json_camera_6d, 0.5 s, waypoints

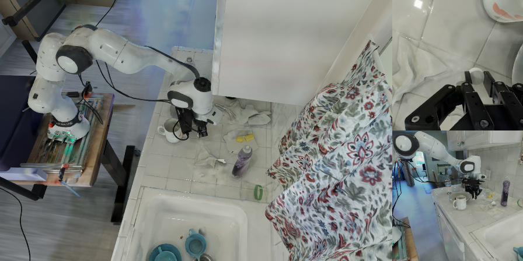R 20 13 1226, -1 53 85, -26 -82 51, 24. Camera 1308, 0 -53 -84
{"arm": {"position": [0.020, 0.013, 1.226], "rotation": [-0.965, 0.220, -0.145, -0.264, -0.816, 0.514], "gripper": 0.024}}

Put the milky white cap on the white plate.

{"arm": {"position": [-0.018, -0.135, 1.276], "rotation": [-0.725, 0.580, -0.371, -0.689, -0.609, 0.393], "gripper": 0.000}}
